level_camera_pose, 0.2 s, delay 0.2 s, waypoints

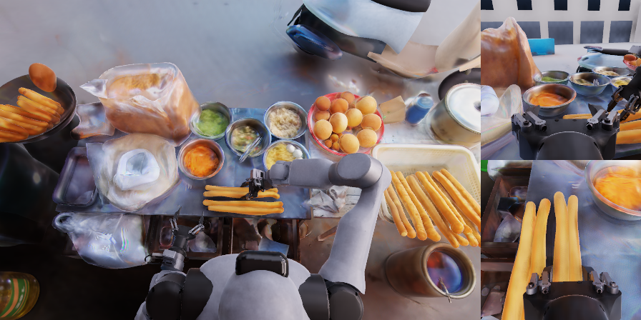R 5 1237 429, -54 84 4, 2 -4 100, 53. L -193 1086 303, 19 24 95, 98 0 -20, 90. Camera 1264, 0 90 44, 100 0 0
R501809357446584504502496600053 L452771326519524595598500480090

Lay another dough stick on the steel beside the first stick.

R501809357446584505502496600058 L452772326
